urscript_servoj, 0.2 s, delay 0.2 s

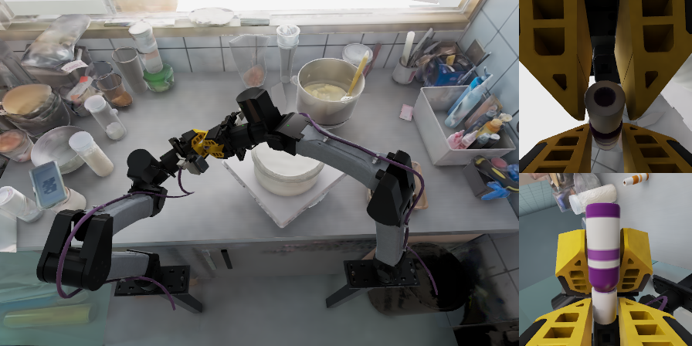R joints 52 112 106 -25 -29 90, 277 151 284, 8 89 -45, -30 -41 -86, 15. L joints -11 75 25 62 43 53, 316 161 265, 56 -81 16, -30 -38 -87, 19. Camera -176 32 882, 52 -2 -85, -3 -100 0
servoj([0.9048, 1.9558, 1.8502, -0.4294, -0.5092, 1.5651]) # right
rq_move(213) # right
servoj([-0.1970, 1.3030, 0.4351, 1.0874, 0.7567, 0.9330]) # left
rq_move(204) # left

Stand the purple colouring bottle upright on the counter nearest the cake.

servoj([0.9048, 1.9559, 1.8502, -0.4295, -0.5092, 1.5638]) # right
rq_move(150) # right
servoj([-0.1970, 1.3026, 0.4352, 1.0855, 0.7564, 0.9330]) # left
rq_move(242) # left
